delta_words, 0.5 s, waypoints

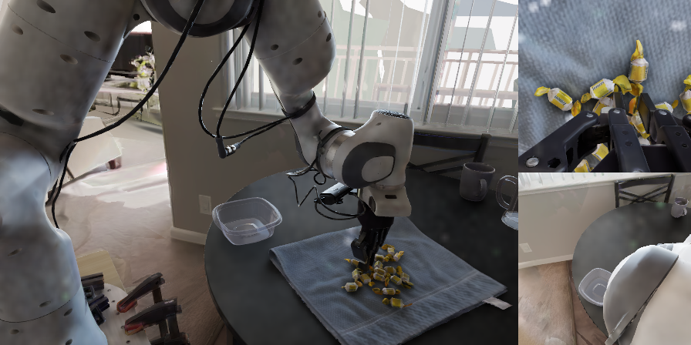R 250 495 621, -1 100 1, 71 0 71, 21. Camera 531, 1 41 91, 100 -2 0

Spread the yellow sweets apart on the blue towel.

R right 5 down 7 away 4 tipnear 1 cw 1 open 1
